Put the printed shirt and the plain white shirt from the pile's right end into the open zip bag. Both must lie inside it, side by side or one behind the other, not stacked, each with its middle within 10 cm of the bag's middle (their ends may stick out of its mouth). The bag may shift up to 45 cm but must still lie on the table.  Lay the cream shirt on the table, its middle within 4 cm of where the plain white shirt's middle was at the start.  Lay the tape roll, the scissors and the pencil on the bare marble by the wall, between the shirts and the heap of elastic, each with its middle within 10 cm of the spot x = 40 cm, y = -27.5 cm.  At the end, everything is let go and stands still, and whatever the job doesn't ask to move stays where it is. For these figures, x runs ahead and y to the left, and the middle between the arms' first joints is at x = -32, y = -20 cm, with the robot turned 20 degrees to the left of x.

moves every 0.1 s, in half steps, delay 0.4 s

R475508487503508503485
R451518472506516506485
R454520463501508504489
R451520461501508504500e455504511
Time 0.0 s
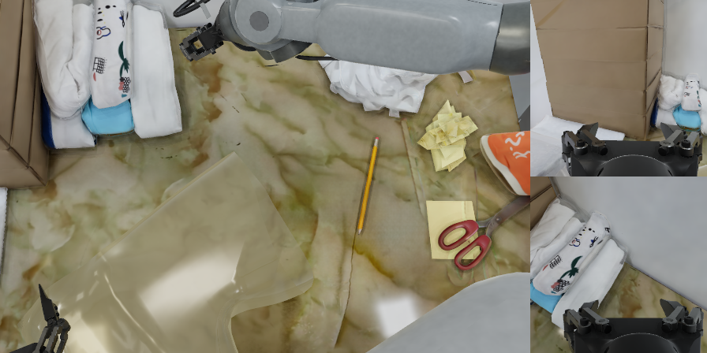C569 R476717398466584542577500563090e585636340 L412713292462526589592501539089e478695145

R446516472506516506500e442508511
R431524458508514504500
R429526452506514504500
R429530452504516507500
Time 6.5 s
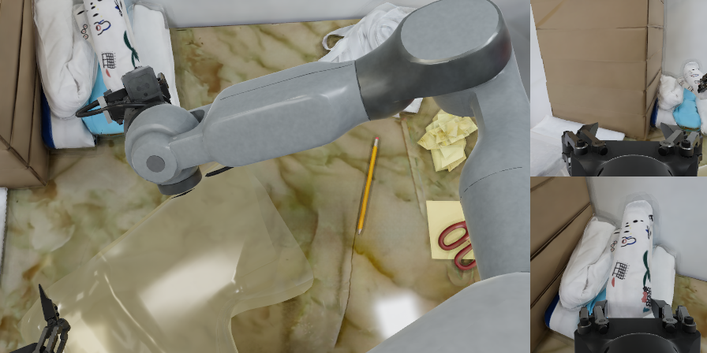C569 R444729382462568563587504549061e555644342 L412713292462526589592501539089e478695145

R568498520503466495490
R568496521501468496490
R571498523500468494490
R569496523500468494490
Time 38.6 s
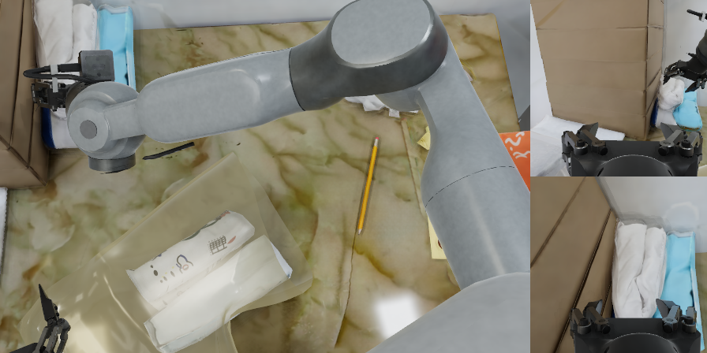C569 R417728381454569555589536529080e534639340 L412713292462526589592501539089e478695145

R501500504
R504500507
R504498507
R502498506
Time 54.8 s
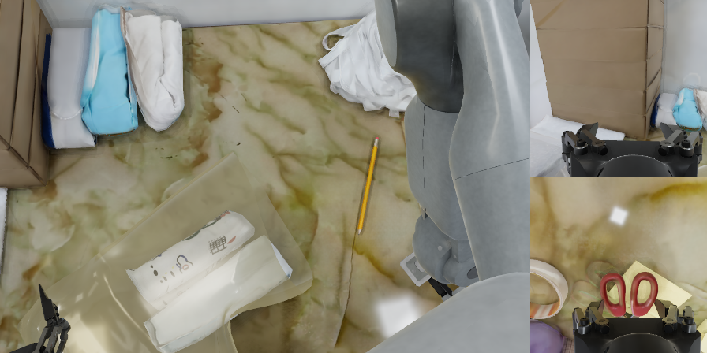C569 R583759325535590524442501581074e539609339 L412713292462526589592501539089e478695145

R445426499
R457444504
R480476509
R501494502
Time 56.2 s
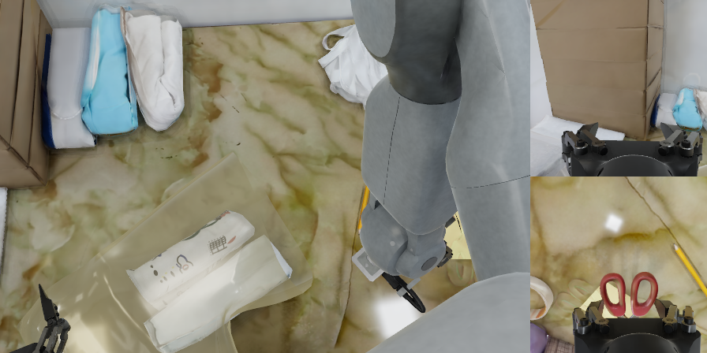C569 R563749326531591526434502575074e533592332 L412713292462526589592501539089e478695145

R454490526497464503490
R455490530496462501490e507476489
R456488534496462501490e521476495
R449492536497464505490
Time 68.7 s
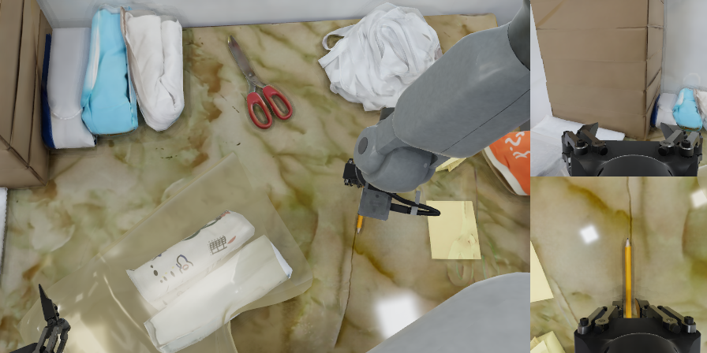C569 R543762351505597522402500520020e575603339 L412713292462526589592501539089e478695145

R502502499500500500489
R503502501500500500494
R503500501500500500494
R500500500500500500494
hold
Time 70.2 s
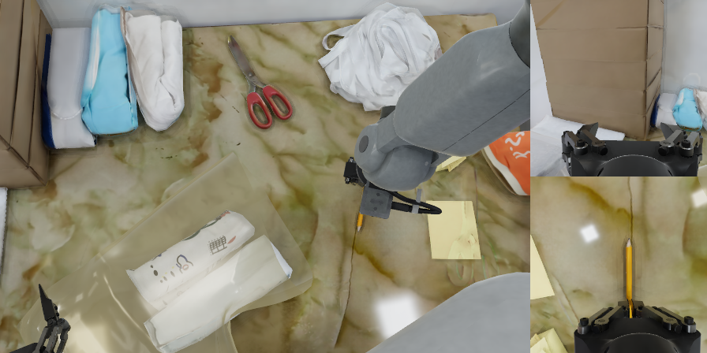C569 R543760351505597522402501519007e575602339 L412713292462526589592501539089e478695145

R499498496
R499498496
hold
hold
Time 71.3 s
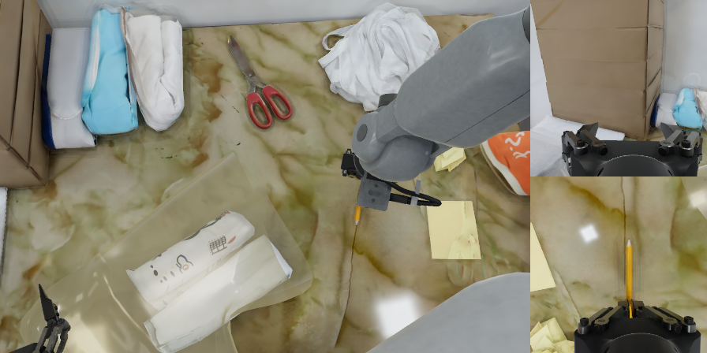C569 R541755352505597522402500519007e575597337 L412713292462526589592501539089e478695145

R441500545502480499494
R440500547502480499494
R442500547503480501494
R442500547503480501494
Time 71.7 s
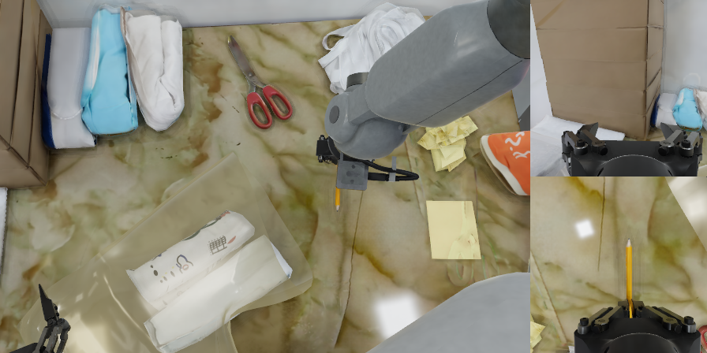C569 R530754360502597522400500506007e568597338 L412713292462526589592501539089e478695145

R439502546500480500494
R439500546500480500494
R437500546502480499494
R437500546502480499494
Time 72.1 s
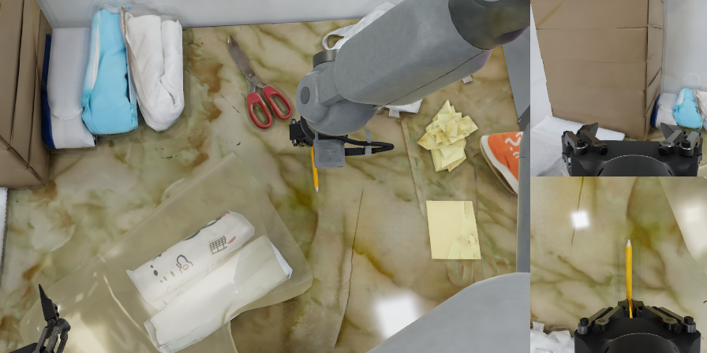C569 R518754368499597523400500492007e560598339 L412713292462526589592501539089e478695145

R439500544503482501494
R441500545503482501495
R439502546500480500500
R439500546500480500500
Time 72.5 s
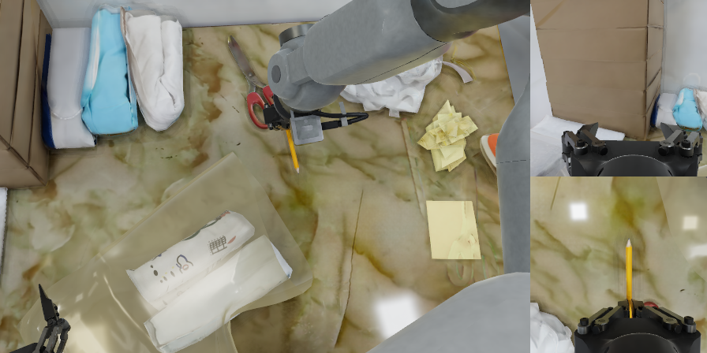C569 R507754376496598522402501478006e552600339 L412713292462526589592501539089e478695145

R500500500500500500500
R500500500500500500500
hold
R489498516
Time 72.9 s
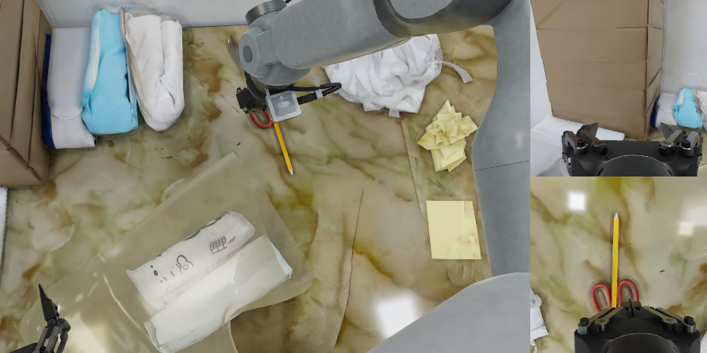C569 R495754384493598521406500465000e545603339 L412713292462526589592501539089e478695145

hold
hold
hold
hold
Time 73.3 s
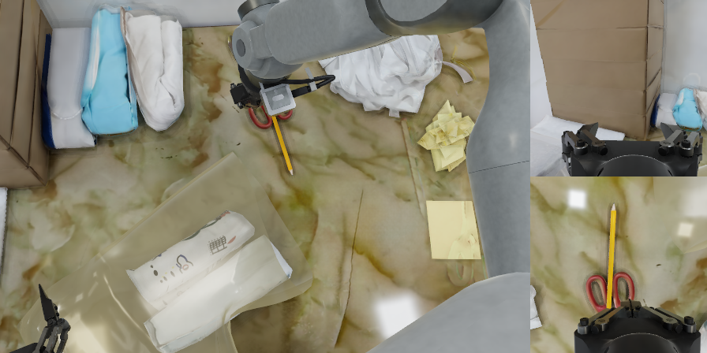C569 R494753385493598520407501464000e544604339 L412713292462526589592501539089e478695145

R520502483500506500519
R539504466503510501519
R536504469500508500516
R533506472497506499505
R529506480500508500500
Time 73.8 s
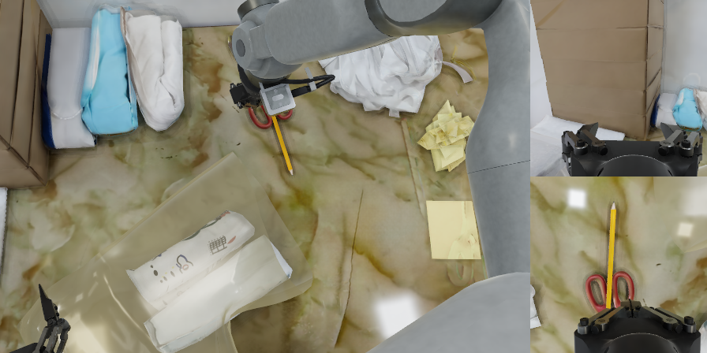C569 R494754385492598521407500464001e544604339 L412713292462526589592501539089e478695145

R534508476500508500500
R524514484
R514518491
R508518493
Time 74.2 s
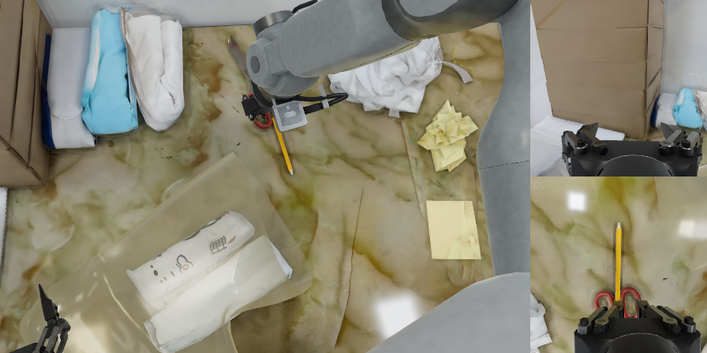C569 R500755379493597522405500468019e547603339 L412713292462526589592501539089e478695145

R505516496
R504516501
R503512503
R501512502
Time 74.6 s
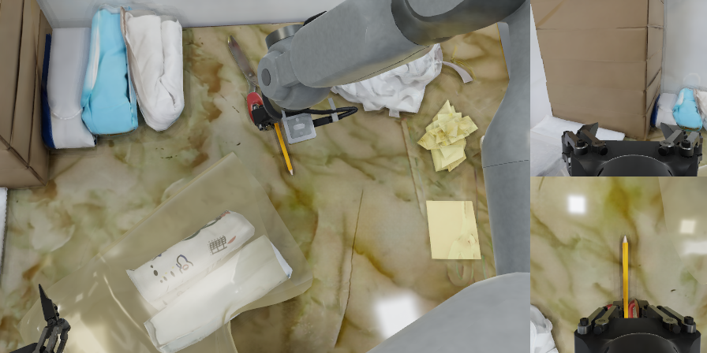C569 R503757377494597522404500471019e549603340 L412713292462526589592501539089e478695145

R499512503
R498510501
R498506501
hold
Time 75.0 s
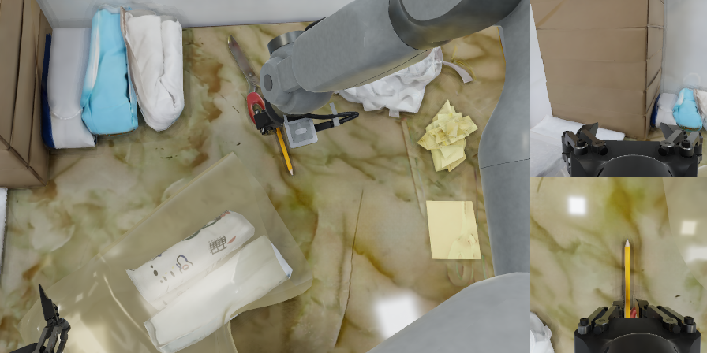C569 R504760376494597521404500471019e549605340 L412713292462526589592501539089e478695145

hold
hold
hold
R502500499500500500495
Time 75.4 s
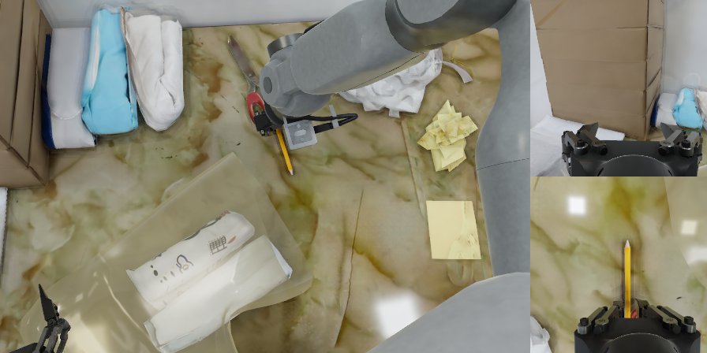C569 R504762376494597522404500471019e548607341 L412713292462526589592501539089e478695145

R502500499500500500495
R502500499500500500492
R502500499500500500493
R502500499500500500494
R502500499500500500495
R500500500500500500495
R500500500500500500495
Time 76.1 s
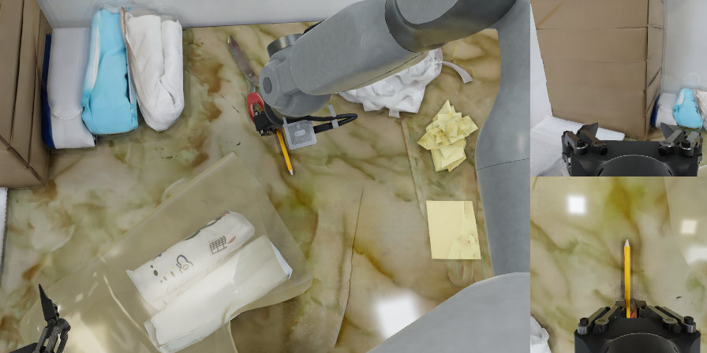C569 R504762376494597522404500471012e548607341 L412713292462526589592501539089e478695145

R500500500500500500495
R500500500500500500506
hold
hold
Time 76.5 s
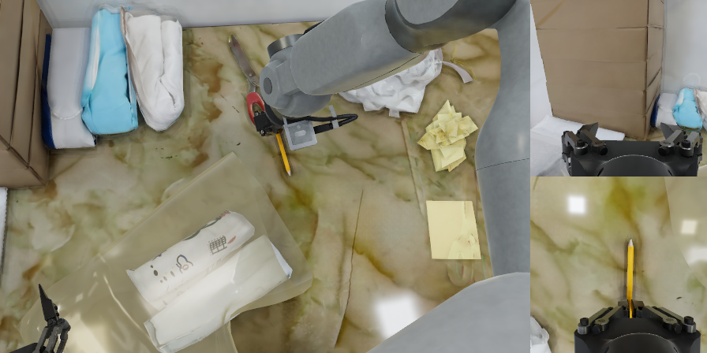C569 R504762376494597522404500471007e548607341 L412713292462526589592501539089e478695145

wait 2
R491476505
R484452508
R461456528500494500500
R442476542498486501500
R444490546500486500500
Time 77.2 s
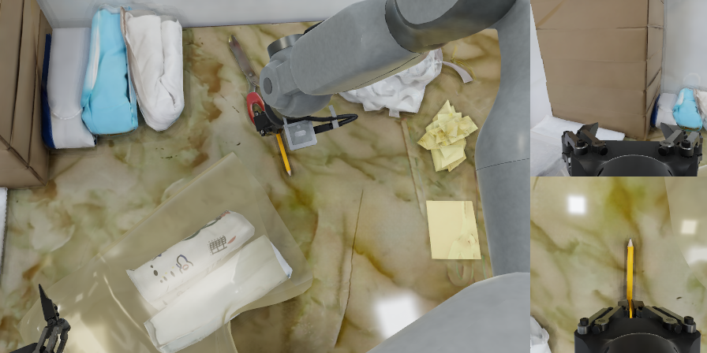C569 R504761376494597522404500471007e548606341 L412713292462526589592501539089e478695145

R446498546500488500500
R441502545497486499500
R439500550499484498500
R458500533502490499500
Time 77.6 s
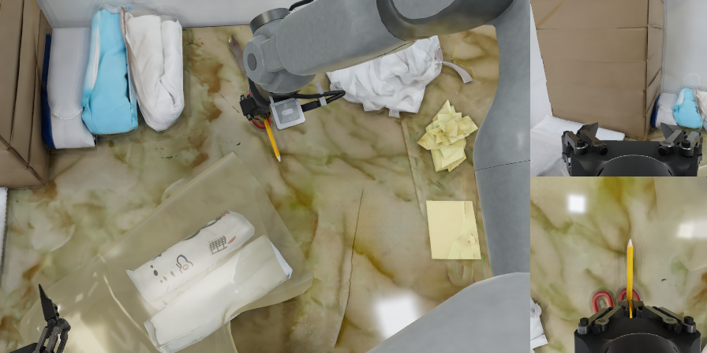C569 R497755381493598520406500466007e545604340 L412713292462526589592501539089e478695145

R466508524500494500500
R471514520
R467514526500496500500
R472512518
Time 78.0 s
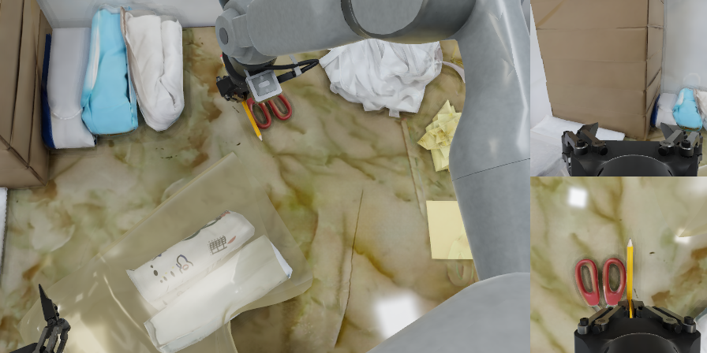C569 R487755390492598518410501457007e538610339 L412713292462526589592501539089e478695145

R477510514500496500500
R482506508e499522503
R485508507e503522503
R489512504
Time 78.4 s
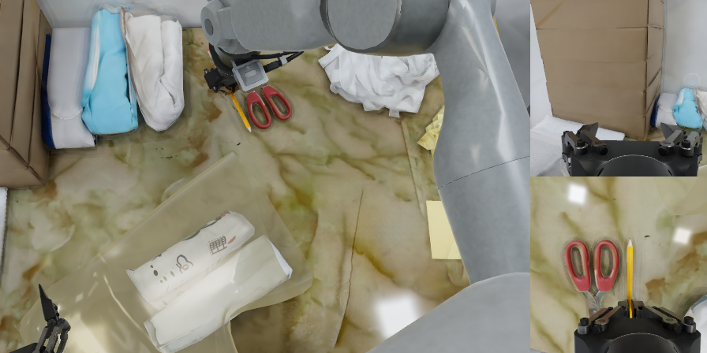C569 R482757394492598517411500455007e534615339 L412713292462526589592501539089e478695145

R496514506
R495514504
R491512503
R492506501500498500514
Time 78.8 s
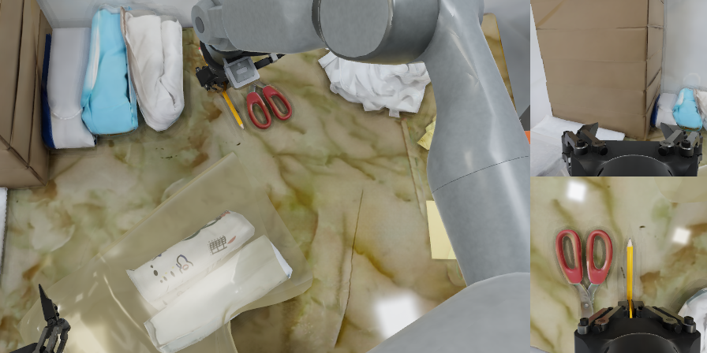C569 R478759396491598517412500453007e533619339 L412713292462526589592501539089e478695145

R494502500500498500514
R496500499500500500510
hold
hold
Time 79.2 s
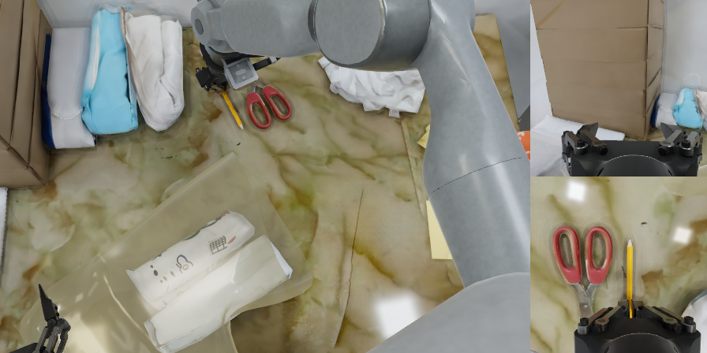C569 R478761397492598517412501453008e532622340 L412713292462526589592501539089e478695145

hold
hold
hold
hold
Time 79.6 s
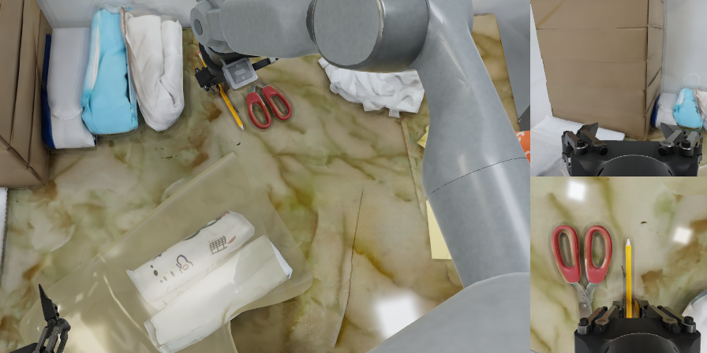C569 R478762397492598517412501453019e532622339 L412713292462526589592501539089e478695145

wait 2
R503468497
R506436494499498498500
R526436483497496497500
R547458470495494497500
R564478453492492494500
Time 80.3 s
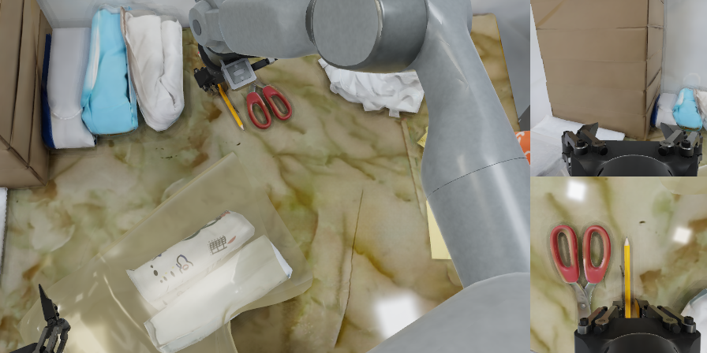C569 R477761396492598517412501453019e532621339 L412713292462526589592501539089e478695145

R541486472494496496500
R537490473497496497500
R549492463494494496500
R562494452492492494500
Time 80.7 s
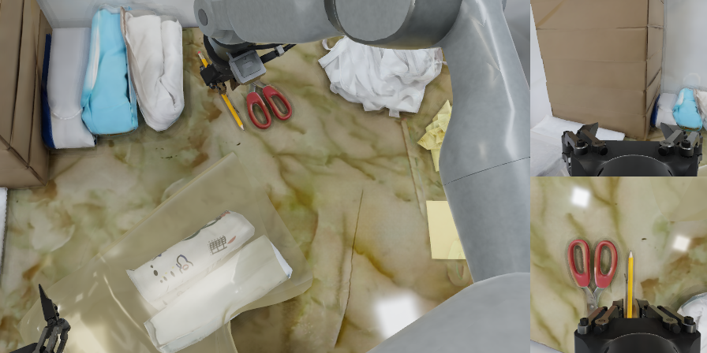C569 R483752391494599514414501450019e536611339 L412713292462526589592501539089e478695145

R542492469495494497500
R542492467494496496500
R550492460494494496500e509468491
R560492453494492494500e509464491
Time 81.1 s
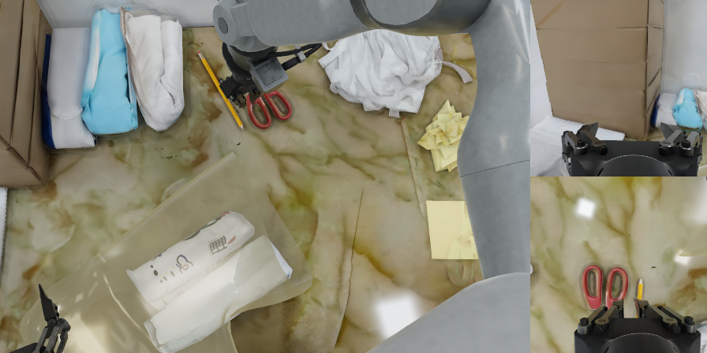C569 R492751384496599509416502446019e542606339 L412713292462526589592501539089e478695145

R545494470496494495500
R538494468494494496500
R550494460494494496500
R559492451492492494500
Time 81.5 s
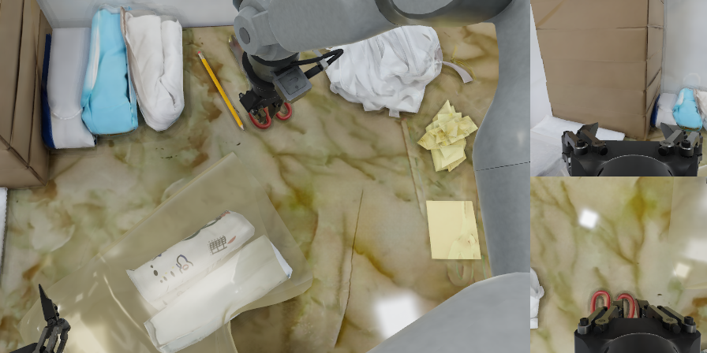C569 R501750376499600505418502442019e545601339 L412713292462526589592501539089e478695145

R540494468495496497500e499474490
R540494468495496497500e492474488
R550492460494492494500
R560492453493490492500
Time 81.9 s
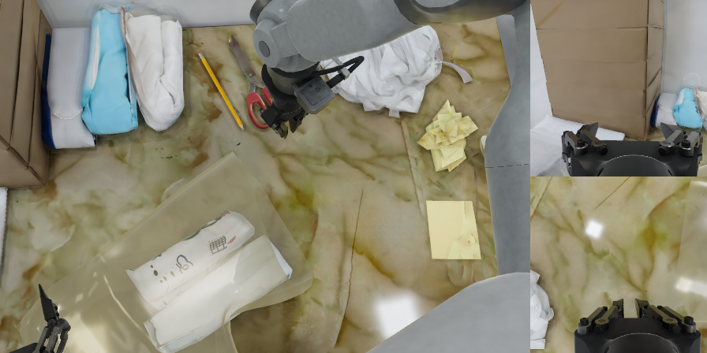C569 R510749368503600501421503438019e548596337 L412713292462526589592501539089e478695145

R540494468494494496500
R539496464494496496500
R547496457494492494500e499480490
R558496447491490492500e499478490
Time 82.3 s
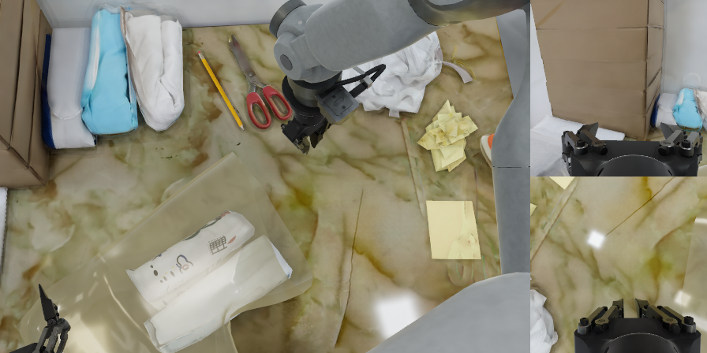C569 R519748360506600497425503434019e549592336 L412713292462526589592501539089e478695145

R540494468496494495500
R537496466496494495500
R547496457493490492500
R558498445491490491500
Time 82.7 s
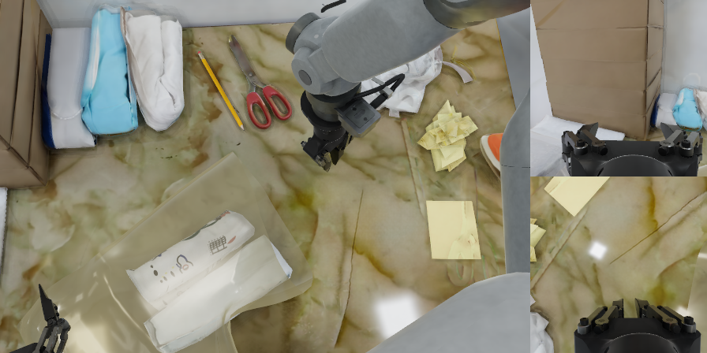C569 R528748352510599493428502431019e551589335 L412713292462526589592501539089e478695145

R538498462494494494500
R538500462494494494521
R546500455492490490521
R554500442490488489515
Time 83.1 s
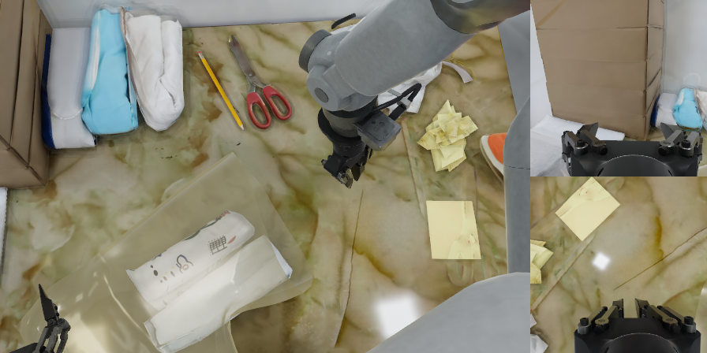C569 R536747345516598490433503426019e551587333 L412713292462526589592501539089e478695145

R535500461493492492500
R537500460493492492500
R547502453492488488500
R558502439491486486500
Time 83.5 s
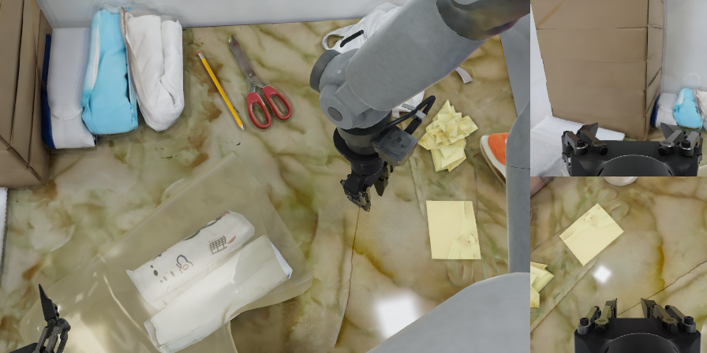C569 R545747336522596486437503422038e551587333 L412713292462526589592501539089e478695145

R539502458494490489500
R537502458492490490500e473508501
R543504452492486488500
R554506440491484484500
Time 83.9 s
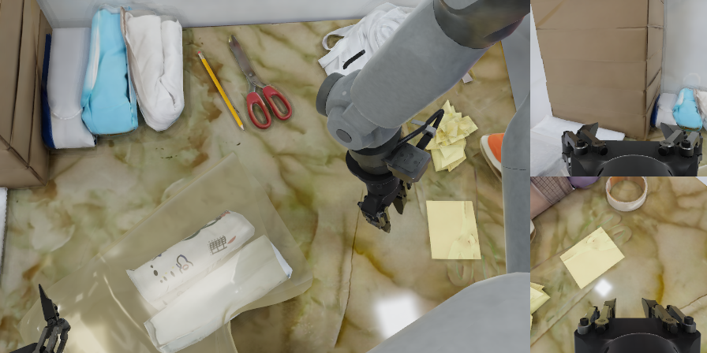C569 R553748328530594483443504418040e549587333 L412713292462526589592501539089e478695145

R537504458492490490500
R534504457492490490500
R542506450491486486500
R547506440489484485500
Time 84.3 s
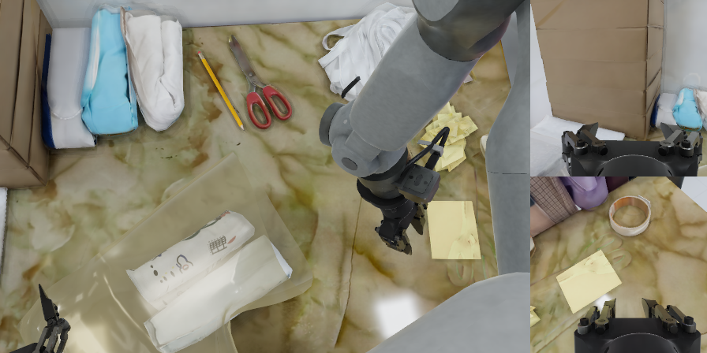C569 R561748319539590482450504413040e544589333 L412713292462526589592501539089e478695145

R532504456492490488500e489528510
R526504464494492489500e495526510
R522506465496492493500
R526504464493492492500
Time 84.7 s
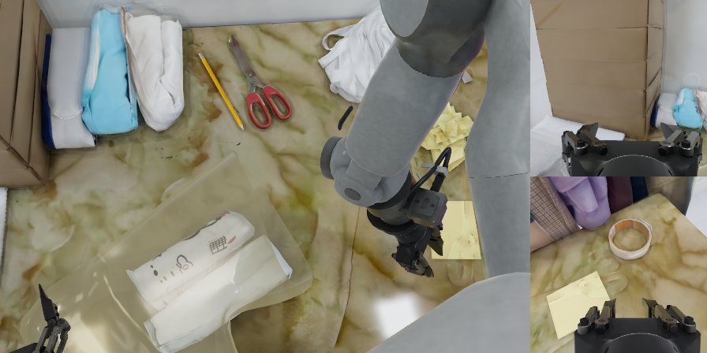C569 R568750310548585481458503409040e539593334 L412713292462526589592501539089e478695145

R520502472494494494500
R515502480496494495500
R513500483497496497500
R511500482497496497500e506514506
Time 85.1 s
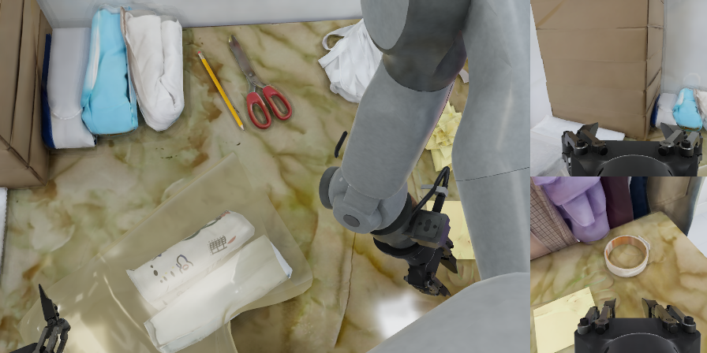C569 R574751303555581481464503407040e536599336 L412713292462526589592501539089e478695145

R510500486499496496500e506514506
R509502482497498497500
R511502482497498497500
R509500489
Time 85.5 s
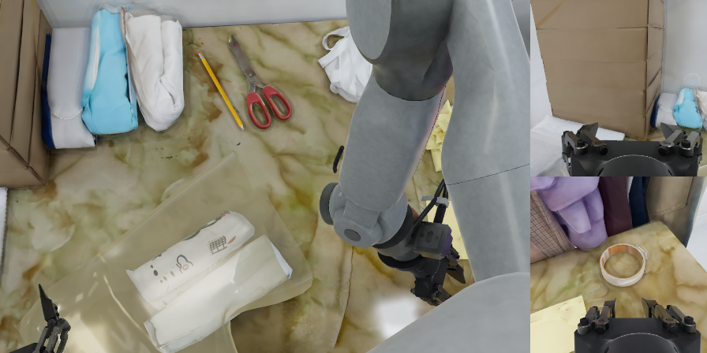C569 R577751300559579481468502405040e534602336 L412713292462526589592501539089e478695145

R502500493
R499500498
hold
hold
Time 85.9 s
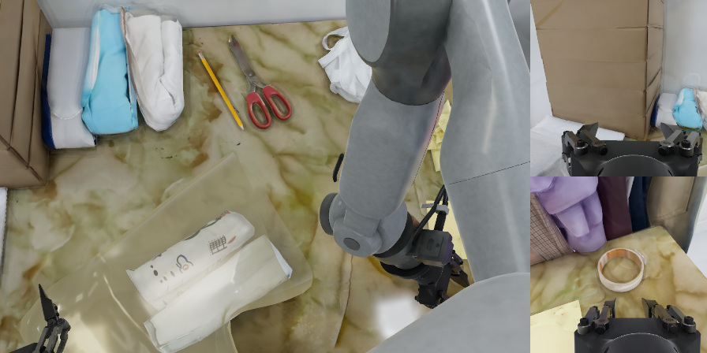C569 R579751298561577482470501405040e534604337 L412713292462526589592501539089e478695145

hold
R516502486500510500500
R531504473500520500500
R551506456497530499500
R557508449497534499500
R543506465499524498500
R536522469500516500500
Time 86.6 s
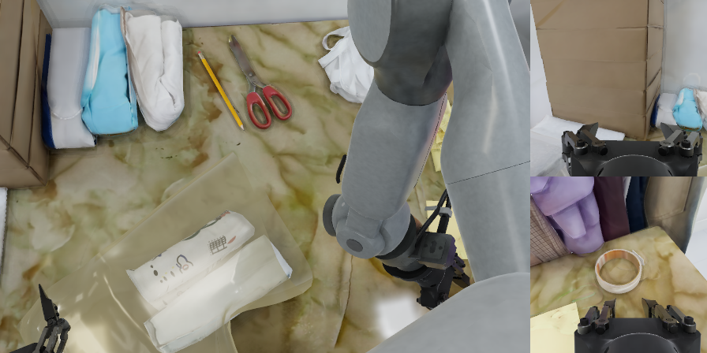C569 R580752296560577480466501406040e536605338 L412713292462526589592501539089e478695145

R534536470498512501500
R534526476497508499500
R521524487e539530510
R514526491e541530509
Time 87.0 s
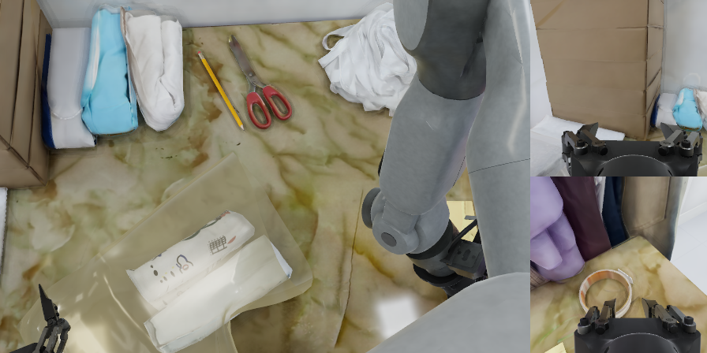C569 R589754289556577469450501413040e545608341 L412713292462526589592501539089e478695145

R508518491500502500460
R503506495500502500460
R498502501500500500472
R498500501500500500492
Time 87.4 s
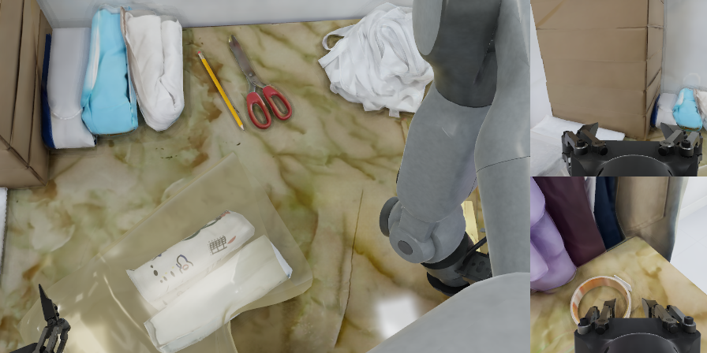C569 R594759286555577467447501415040e551614343 L412713292462526589592501539089e478695145

R498500501500500500494
R499500503500502500494
R501500502500500500494
R495488504
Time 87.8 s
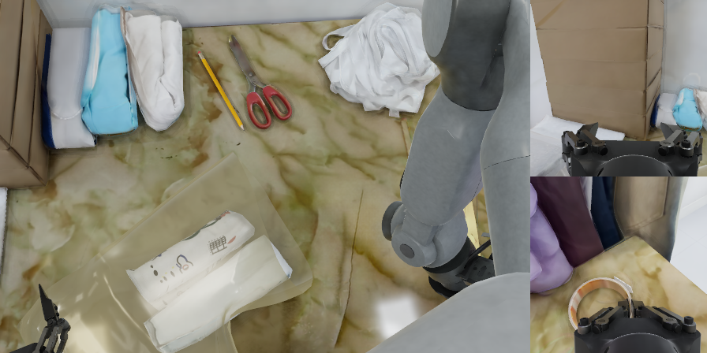C569 R594761285554577466447501415007e553616343 L412713292462526589592501539089e478695145

R489476504
R481460506
R479452507
R485470507e508464493
R494488502e509486497
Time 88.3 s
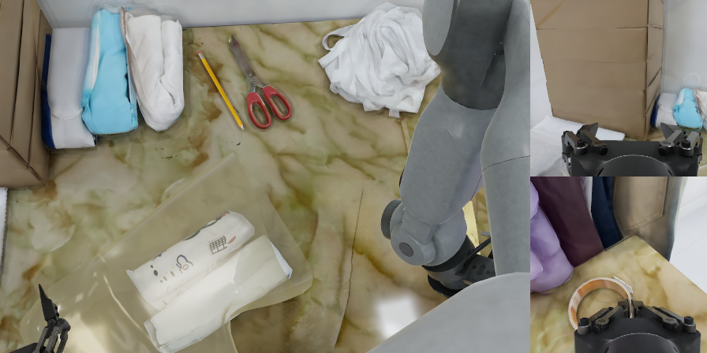C569 R594759285554577466446501416007e553615343 L412713292462526589592501539089e478695145

hold
R501498497
hold
hold
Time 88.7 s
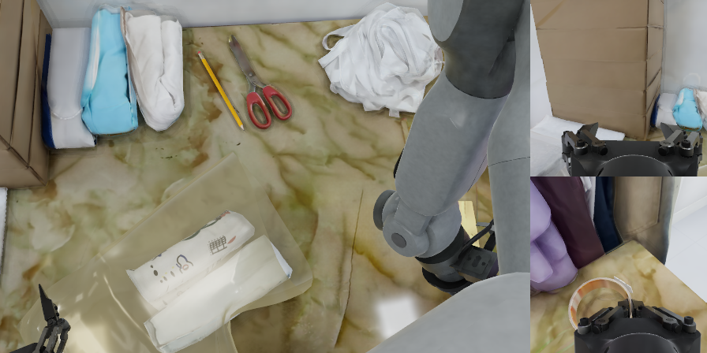C569 R590753286555577467447501415007e553608341 L412713292462526589592501539089e478695145

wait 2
R487496517499492504494
R472494537501482508494
R457492554501474510494
R452490558499470511494
R459494547501478510494
R460494549501478510494e452470482
